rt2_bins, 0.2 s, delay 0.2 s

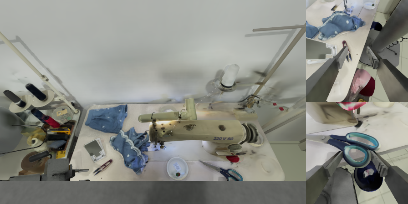R 189 -353 20, 72 -21 -67, -28 -96 0, 51. L 204 323 128, 24 -66 -71, -94 -33 -1, 37. Base. Camera 80 -2 823, 60 4 -80, 1 -100 -4

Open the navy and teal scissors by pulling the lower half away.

0 128 152 144 126 129 156 227 131 104 128 113 156 136 136 128 128 128
